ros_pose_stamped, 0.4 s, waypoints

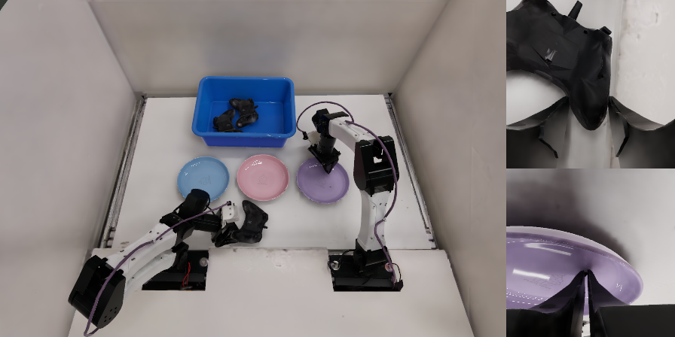R 358 -222 19, -5 -4 -100, 54 -84 0, 3. L 90 115 37, 1 -88 -48, -97 -12 21, 45. Camera -175 39 967, 49 2 -87, 3 -100 -1
right_pose: {position: {x: 0.3580, y: -0.2217, z: 0.0189}, orientation: {x: 0.960, y: 0.279, z: -0.031, w: 0.010}}
right_gripper: {position: 0.0026}
left_pose: {position: {x: 0.0903, y: 0.1147, z: 0.0371}, orientation: {x: 0.679, y: -0.527, z: 0.316, w: 0.401}}
left_gripper: {position: 0.0451}

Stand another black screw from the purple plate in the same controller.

right_pose: {position: {x: 0.3564, y: -0.2228, z: 0.0405}, orientation: {x: 0.960, y: 0.280, z: -0.026, w: 0.011}}
right_gripper: {position: 0.0000}
left_pose: {position: {x: 0.0903, y: 0.1146, z: 0.0371}, orientation: {x: 0.679, y: -0.527, z: 0.317, w: 0.401}}
left_gripper: {position: 0.0419}
